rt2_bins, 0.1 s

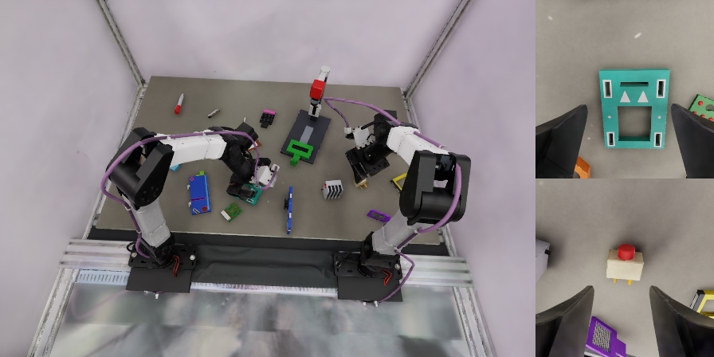R 289 -320 57, 18 13 -98, 51 -86 -2, 56. L 237 60 39, -16 -48 -86, -93 37 -3, 87. Camera -192 -1 869, 49 1 -87, 4 -100 2

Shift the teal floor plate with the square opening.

0 128 128 128 128 128 128 91 128 128 126 128 128 128 0
